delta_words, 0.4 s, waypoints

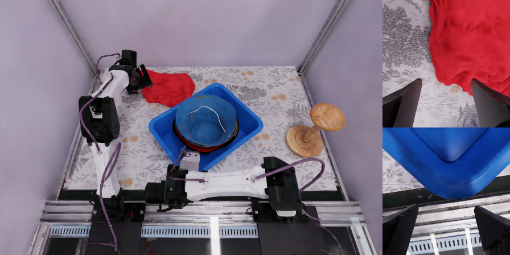R -31 753 199, 10 83 55, 98 0 -18, 80. L -250 773 683, 2 82 57, 91 -25 33, 71. Camera 859, -2 86 51, 100 2 0

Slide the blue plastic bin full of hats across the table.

R right 6 up 5 away 2 tipaway 1 tipright 1 L left 1 down 3 away 3 tipaway 0 close 1
